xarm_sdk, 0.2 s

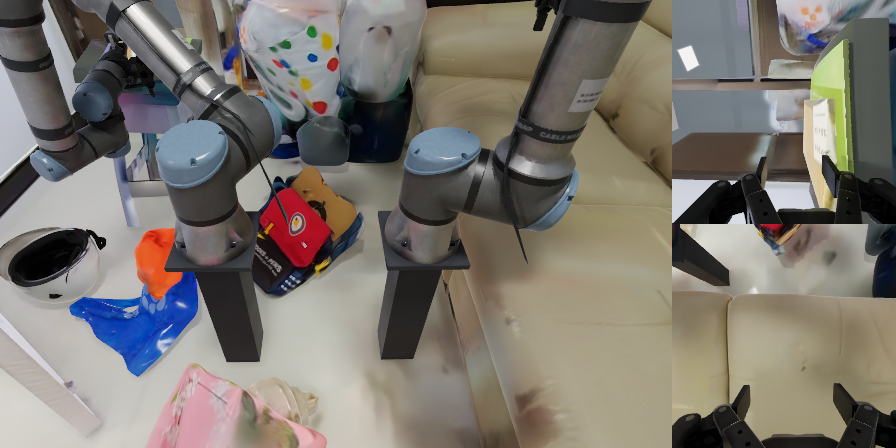R 376 -524 301, 0 0 -100, 100 1 0, 88. L 572 526 202, 100 6 5, 5 1 -100, 63. Camera -554 -7 589, 73 -3 -69, -3 -100 2
right.set_servo_cartesian([376.4, -524.1, 301.1, 179.9, 0.0, 90.4])
right.set_gripper_position(849)
left.set_servo_cartesian([571.8, 526.2, 202.0, -86.9, 0.1, -86.3])
left.set_gripper_position(607)

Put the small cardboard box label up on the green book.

right.set_servo_cartesian([376.5, -524.2, 301.2, 179.9, 0.0, 90.3])
right.set_gripper_position(850)
left.set_servo_cartesian([510.6, 521.6, 253.1, -86.9, 0.1, -86.3])
left.set_gripper_position(602)
